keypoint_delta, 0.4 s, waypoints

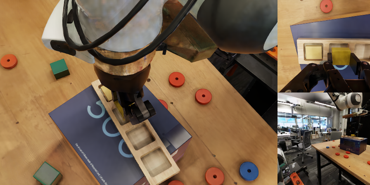R -18 478 222, 0 100 0, 50 1 -87, 31. Camera 642, 1 89 46, 100 -1 0

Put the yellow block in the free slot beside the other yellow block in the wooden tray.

R500509500517499474486499528
